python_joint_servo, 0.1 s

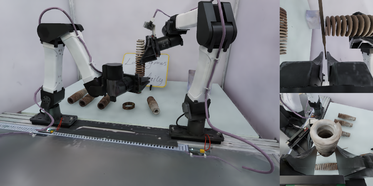R joints 24 78 71 -58 -71 -64, 181 -57 270, -26 92 -29, 96 28 2, 47. L joints -94 103 37 65 -73 -89, 125 -93 189, 94 -35 0, 0 -1 100, 5. Camera -598 -197 403, 92 17 -36, 18 -98 0
right.servo_j([0.427, 1.353, 1.247, -1.015, -1.243, -1.116])
right.gripper.move(0.047)
left.servo_j([-1.641, 1.793, 0.645, 1.143, -1.278, -1.557])
left.gripper.move(0.005)

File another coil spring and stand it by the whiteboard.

right.servo_j([0.426, 1.352, 1.247, -1.031, -1.234, -1.101])
right.gripper.move(0.001)
left.servo_j([-1.588, 1.783, 0.635, 1.140, -1.278, -1.581])
left.gripper.move(0.000)
